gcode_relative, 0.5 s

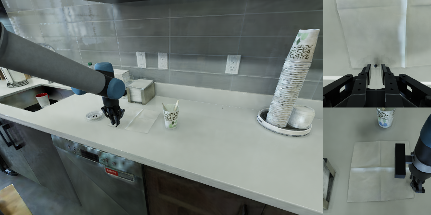R 558 58 36, 0 -1 -100, 3 -100 1, 20. Camera 12 -457 488, 81 36 -47, 39 -92 -3

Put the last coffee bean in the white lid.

G91 G1 X1.7 Y-0.2 Z-7.0 A0.0 B0.0 C0.0 S19.9
